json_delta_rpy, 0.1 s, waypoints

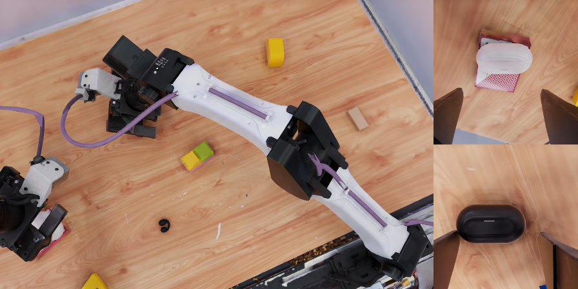R 468 49 24, 20 51 -84, 92 -38 -1, 84. L 312 300 92, 9 -16 -98, -85 -53 1, 81. Camera 157 -6 755, 24 -10 -96, -39 -92 0

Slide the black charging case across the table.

{"right": {"position": {"x": 0.6, "y": 12.3, "z": -0.6}, "rotation": {"roll": 1.2, "pitch": -0.3, "yaw": 0.1}, "grip": 0.93}, "left": {"position": {"x": 0.0, "y": 0.0, "z": -0.4}, "rotation": {"roll": 0.1, "pitch": 0.4, "yaw": -0.7}}}
